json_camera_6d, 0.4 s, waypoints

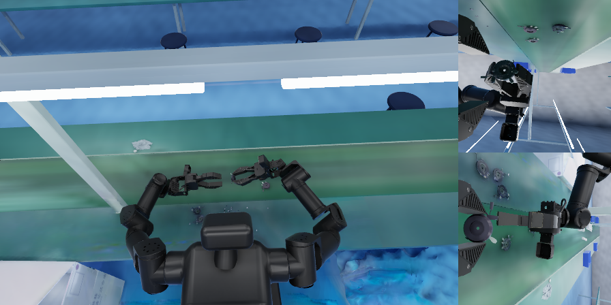R 33 135 1337, -89 29 36, -4 -82 56, 41. L -43 145 1318, 100 -5 -1, -4 -62 -79, 65. Camera 1324, -3 -57 -82
{"right": {"position": [0.033, 0.135, 1.337], "rotation": [-0.459, -0.488, -0.742, -0.037, -0.824, 0.565], "gripper": 0.041}, "left": {"position": [-0.043, 0.145, 1.318], "rotation": [-0.035, -0.785, 0.619, -0.035, -0.618, -0.786], "gripper": 0.065}}

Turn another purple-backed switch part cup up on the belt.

{"right": {"position": [0.006, 0.143, 1.326], "rotation": [-0.125, -0.601, -0.789, -0.026, -0.793, 0.608], "gripper": 0.028}, "left": {"position": [-0.042, 0.147, 1.318], "rotation": [-0.032, -0.784, 0.620, -0.032, -0.619, -0.784], "gripper": 0.066}}
